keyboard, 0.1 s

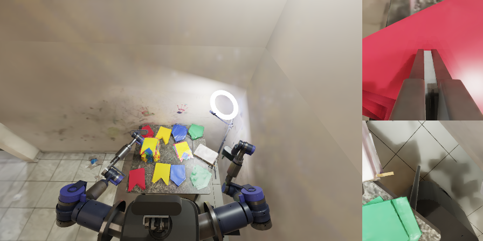R 415 1178 510, 0 100 2, 70 1 -72, 90. L -391 1305 907, -2 76 65, 100 -1 4, 0. Camera 1356, 1 78 63, 100 -2 0

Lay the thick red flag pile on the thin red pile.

L> a1 s1
